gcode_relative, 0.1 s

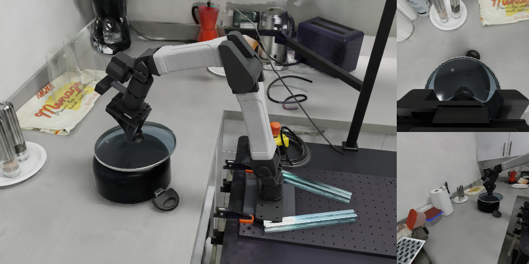R 407 -79 186, 43 -8 -90, -19 -98 -1, 44. Camera 57 845 884, 14 -80 -58, -99 -17 0

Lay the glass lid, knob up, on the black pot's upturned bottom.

G91 G1 X0.3 Y0.5 Z-0.2 A0.0 B0.0 C0.0 S0.0
